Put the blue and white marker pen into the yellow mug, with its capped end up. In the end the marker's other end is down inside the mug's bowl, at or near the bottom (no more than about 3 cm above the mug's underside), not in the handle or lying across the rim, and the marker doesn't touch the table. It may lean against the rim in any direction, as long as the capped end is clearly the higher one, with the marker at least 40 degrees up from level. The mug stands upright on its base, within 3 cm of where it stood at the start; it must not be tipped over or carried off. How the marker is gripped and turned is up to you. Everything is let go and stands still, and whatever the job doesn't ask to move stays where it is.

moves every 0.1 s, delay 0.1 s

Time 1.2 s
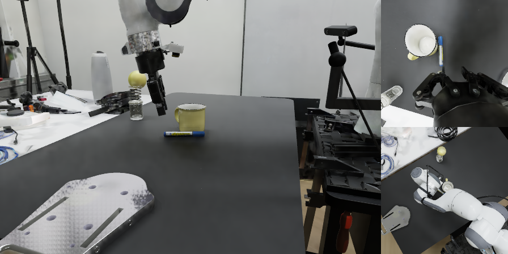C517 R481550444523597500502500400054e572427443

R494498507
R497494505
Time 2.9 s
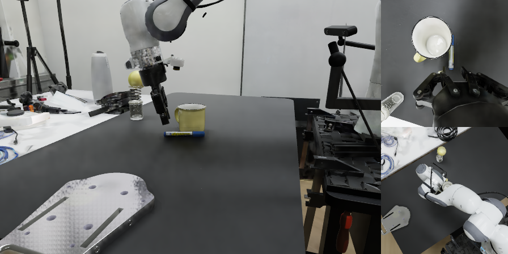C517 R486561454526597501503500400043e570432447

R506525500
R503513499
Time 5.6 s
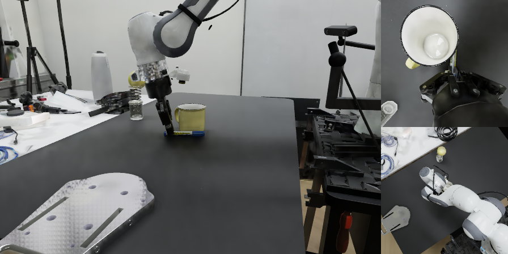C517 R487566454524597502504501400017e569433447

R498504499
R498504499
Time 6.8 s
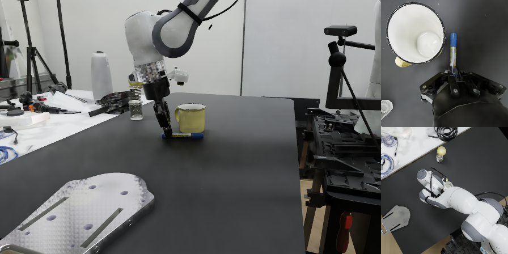C517 R486566443524597503504502400017e568433442

R506502463
R500500500500500500490
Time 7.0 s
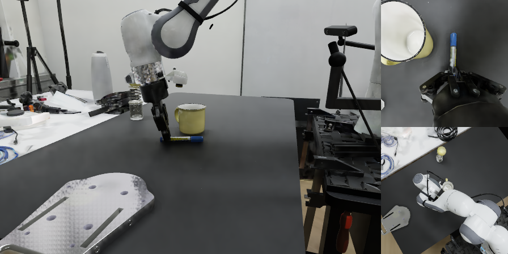C517 R485566440524597503504502400017e568433441

R500500500
R500498506
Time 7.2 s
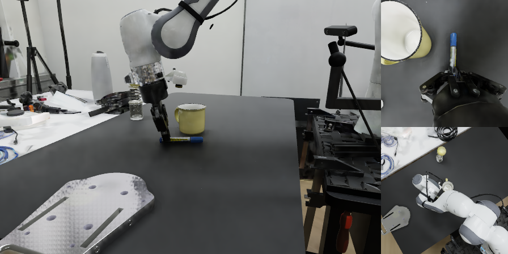C517 R485566440524597503504503400017e568433441

R500498506
R500496499
R501495493
R501496488
R501498485
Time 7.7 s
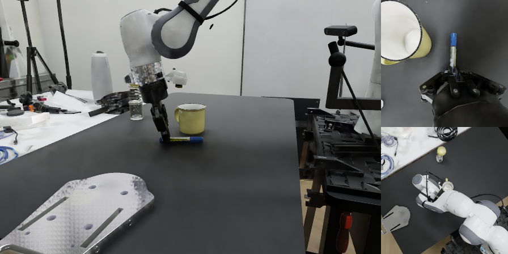C517 R485566439524597504504503400017e568433440

R501498487
R502498490
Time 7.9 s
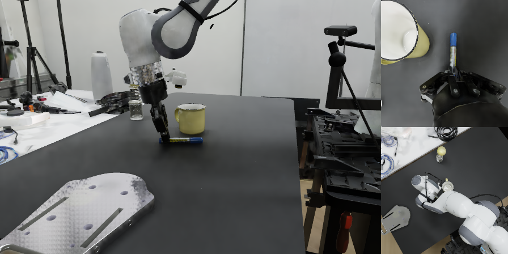C517 R485566437524597504504503400017e568433440

R502498494499500500528
R502498496499500500528
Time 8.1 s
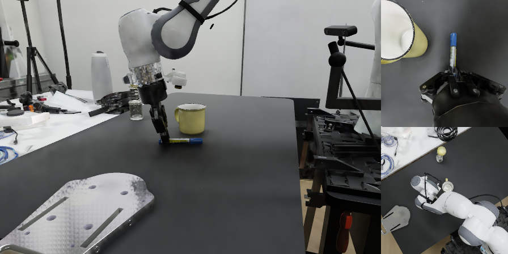C517 R485566437524597504504503400017e568433439

R502498497499500500527
R502496498499500500517
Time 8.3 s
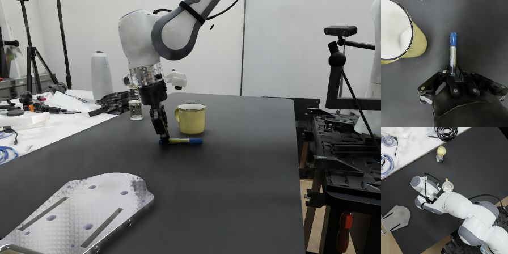C517 R485568436524597504504503400040e568434439

R502493499499500500508
R501492499
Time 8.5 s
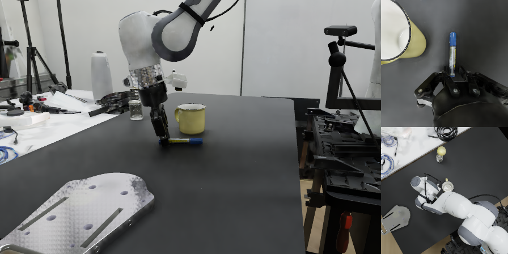C517 R485568436524597504504503400044e567434439

R501492499
R502493500
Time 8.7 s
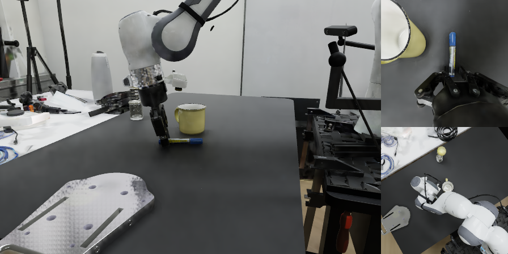C517 R485567436523597504504503400044e568433439

R502494501
R504496501
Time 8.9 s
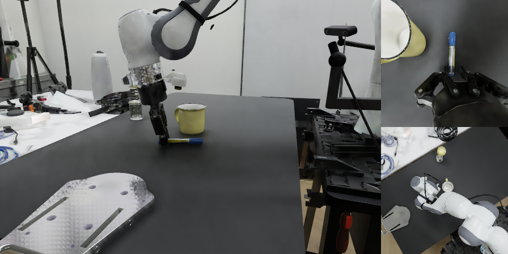C517 R484566436523597504504503400044e568433439

R505498501
R505500500
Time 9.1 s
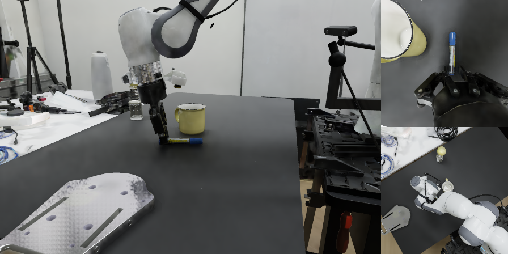C517 R485566436523597503504503400044e568433440

R504500499
R503500499
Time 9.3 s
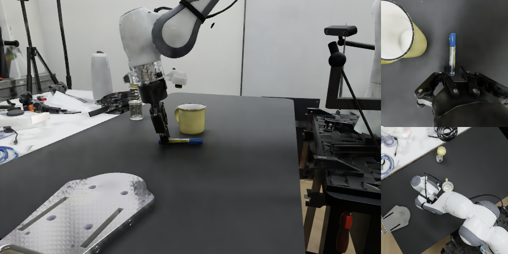C517 R485566436523597503504502400044e568432440

R507497499500499501500
R512494500500499503500
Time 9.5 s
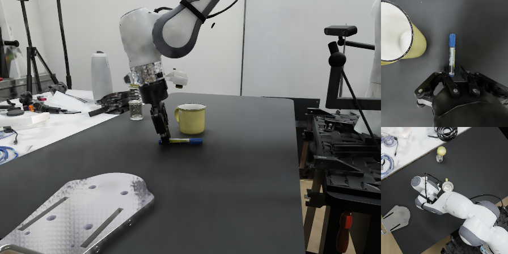C517 R486566436524597503504502400044e569432440

R524492502499498509500
R533492503498498514500
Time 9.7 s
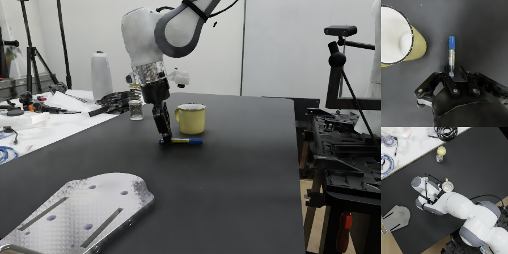C517 R489565436520598503504502400044e571428440

R543495505498497517500
R549497506498496517500
